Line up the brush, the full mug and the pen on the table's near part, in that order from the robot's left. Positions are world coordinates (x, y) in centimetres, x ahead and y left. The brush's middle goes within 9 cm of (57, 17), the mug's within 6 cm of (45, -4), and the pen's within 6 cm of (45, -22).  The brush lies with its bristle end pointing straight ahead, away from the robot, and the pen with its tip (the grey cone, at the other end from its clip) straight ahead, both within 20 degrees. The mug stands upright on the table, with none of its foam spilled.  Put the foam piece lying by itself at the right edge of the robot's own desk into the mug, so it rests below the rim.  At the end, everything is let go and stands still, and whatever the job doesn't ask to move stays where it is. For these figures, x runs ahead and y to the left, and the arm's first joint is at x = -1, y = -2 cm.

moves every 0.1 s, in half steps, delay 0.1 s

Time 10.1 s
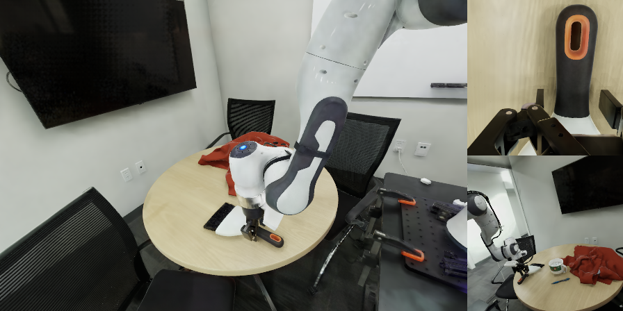C528 R502638365507599510443513419060e570485342

R504500500
R504500498
R504500498
R504500498
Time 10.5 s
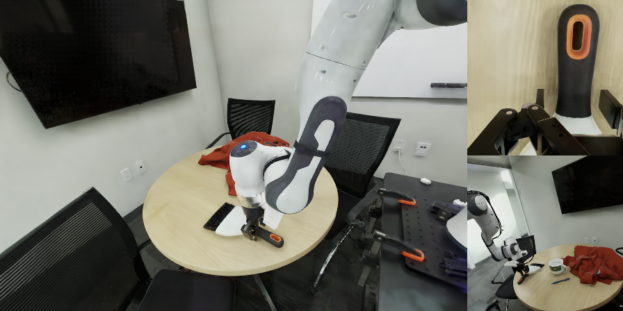C528 R502638365507599510443512419060e570485342

R504500498
R502476496
R500452494
R496414496
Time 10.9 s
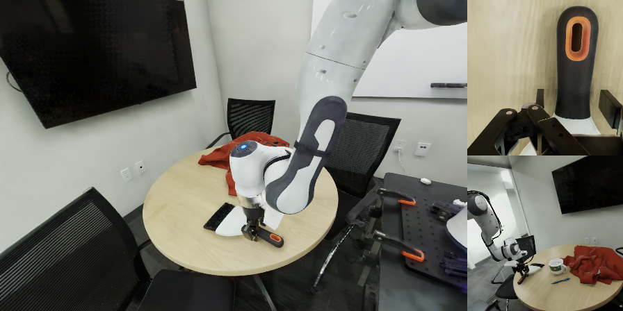C528 R502637365507599510443512419060e572483342

R496382496
R497354518
R498338538498500502500
R502354580496500504500
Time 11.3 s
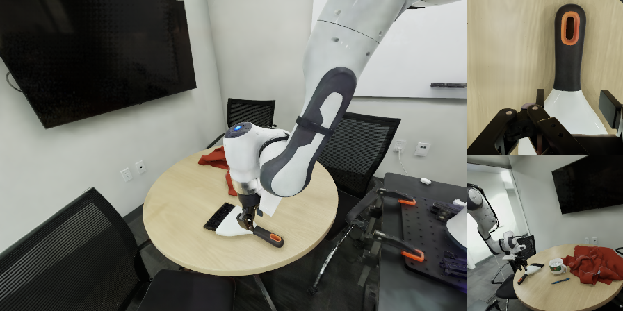C528 R499620366507599509443512419060e579475342

R505378614494500504500
R509422644492500504500
R505456658492500504500
R498484666492500506500
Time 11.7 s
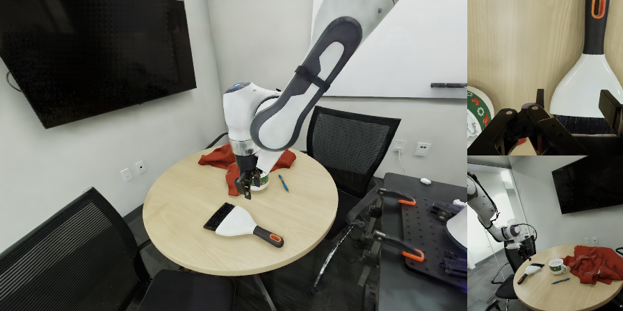C528 R501603386505600506443508418060e587469348

R490500667492500506500
R481514663492500504500
R475524659492500504500
R472536629494500504500
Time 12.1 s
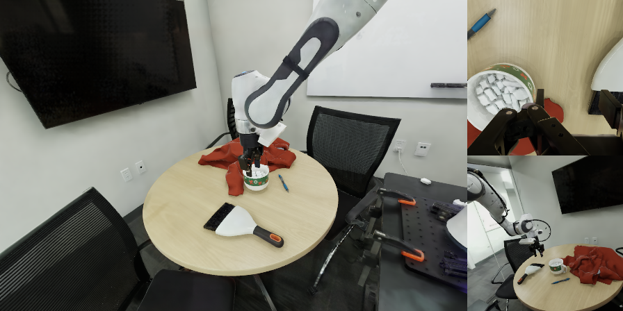C528 R504601410502600502442503418060e588471357

R471544603
R471538561
R469528531
R473516513
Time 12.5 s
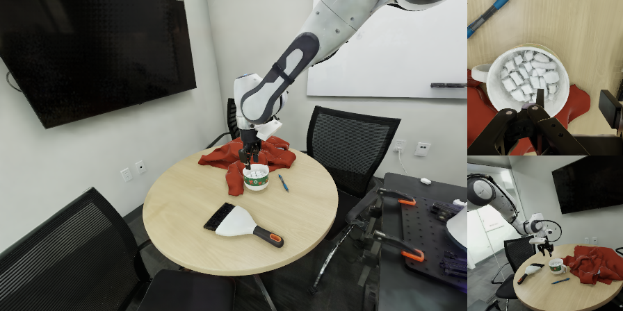C528 R503606422501600500442500418060e586477364

R476508507
R482504509
R484506511
R488508511
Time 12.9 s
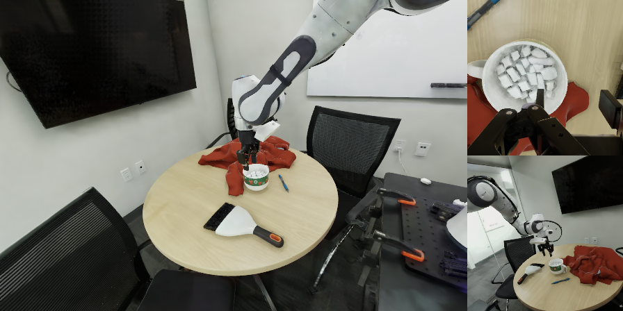C528 R501606422500600500443500418060e585479365

R492508506
R496506504
hold
hold
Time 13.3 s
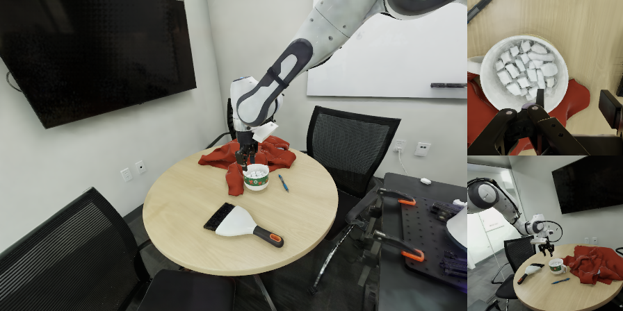C528 R500607423500600500443500418060e584480366

hold
R502496500
hold
hold
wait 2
